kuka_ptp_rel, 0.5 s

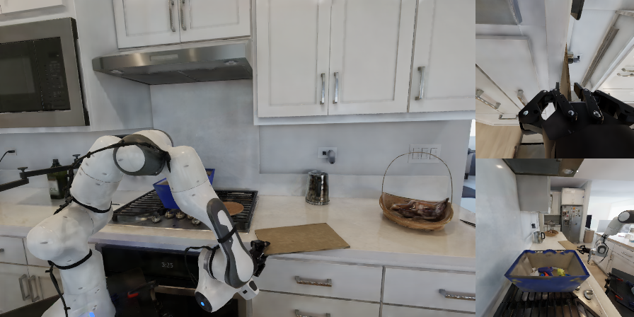R joints -39 33 5 -133 128 100 -83, 607 -162 7, 95 30 1, -1 1 100, 38. Camera 51 -812 519, 54 82 -17, 83 -55 -3

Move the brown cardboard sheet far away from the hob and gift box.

PTP_REL {A1 0.20, A2 -0.02, A3 -0.09, A4 -0.15, A5 0.41, A6 -0.08, A7 -0.26}
GRIP(0.0)
